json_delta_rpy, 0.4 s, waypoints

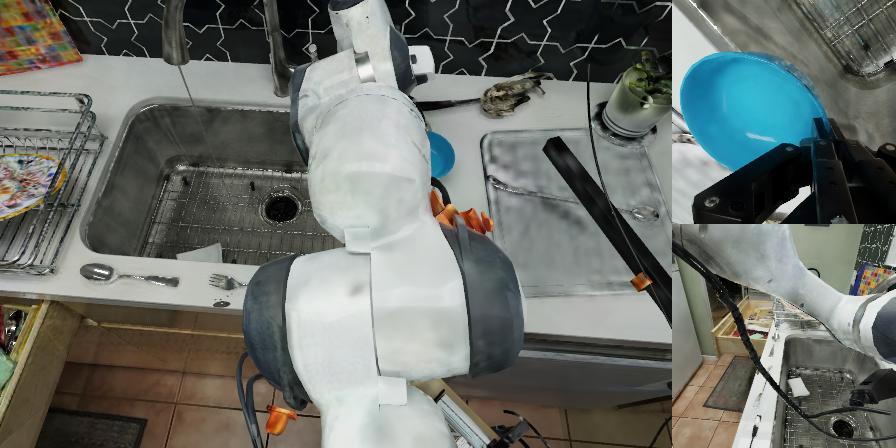R 465 -504 318, -23 -28 -93, 97 2 -24, 4. Camera 134 -13 1012, 36 -32 -88, -67 -74 0

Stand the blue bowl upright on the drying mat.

{"arm": {"position": {"x": -72.2, "y": -156.3, "z": 10.3}, "rotation": {"roll": 0.2, "pitch": 0.2, "yaw": -3.5}, "grip": 0.00}}
